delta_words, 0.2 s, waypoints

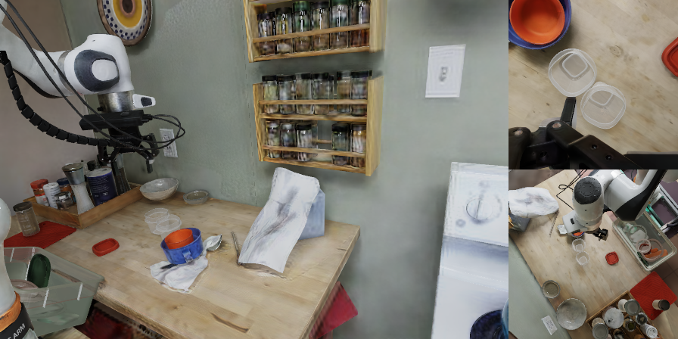R -349 273 811, 0 100 -2, -100 0 -2, 87. Camera 496, -3 33 94, 100 9 0

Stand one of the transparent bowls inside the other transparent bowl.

R right 21 down 38 away 8 ccw 7 open 1
